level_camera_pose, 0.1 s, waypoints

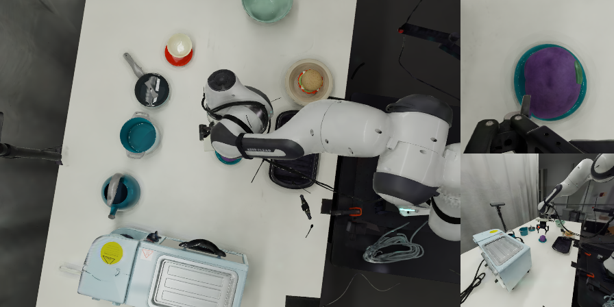R -7 1303 119, 1 94 -35, -100 -2 -8, 82. Camera 1378, 1 100 6, 100 -1 0
R498826280501594465400498492082

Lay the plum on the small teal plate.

R501809286503594466400500492082
